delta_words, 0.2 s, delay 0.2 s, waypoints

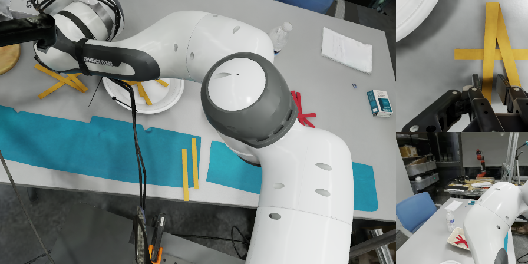R -91 852 514, 0 100 0, -67 0 -74, 27. Camera 865, 29 88 38, 95 -31 0

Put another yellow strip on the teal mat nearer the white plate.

R up 2 near 1 cw 1 close 27
